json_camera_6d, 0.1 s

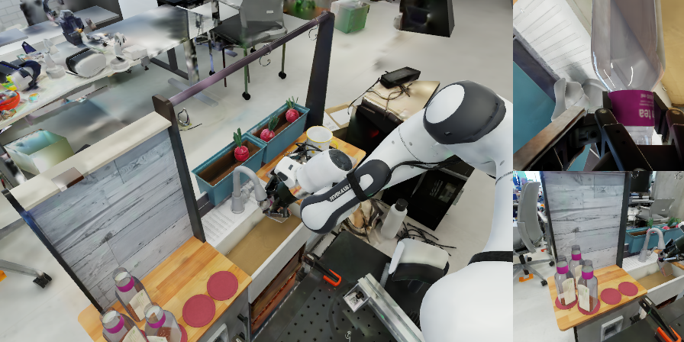R 30 111 1090, -53 41 74, 18 91 -37, 40. Camera 919, 0 -71 -71
{"arm": {"position": [0.030, 0.111, 1.090], "rotation": [0.826, 0.064, 0.561, 0.182, 0.910, -0.372], "gripper": 0.040}}

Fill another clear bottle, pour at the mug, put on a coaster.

{"arm": {"position": [0.041, 0.117, 1.076], "rotation": [0.821, 0.053, 0.568, 0.192, 0.912, -0.362], "gripper": 0.000}}
